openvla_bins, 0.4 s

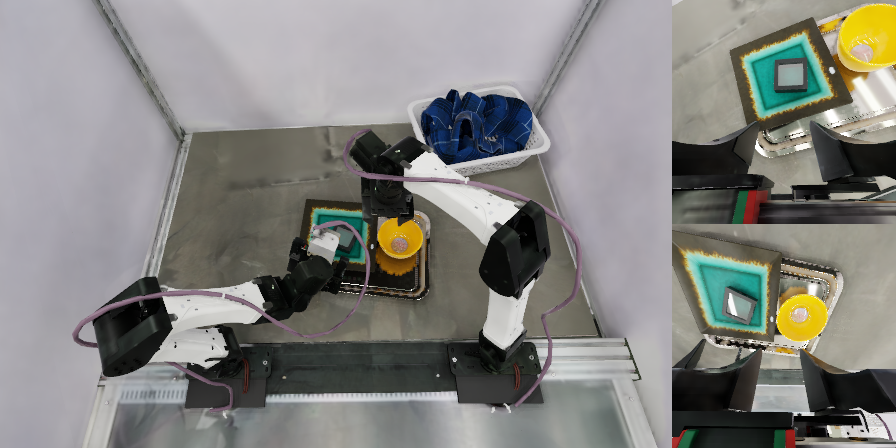R 117 -11 899, 4 25 97, 100 -4 -3, 59. L -34 97 945, 30 -45 84, 92 37 -13, 82. Camera 938, -5 -50 -86

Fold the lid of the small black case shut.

128 128 128 128 128 128 176 131 124 125 131 131 124 244
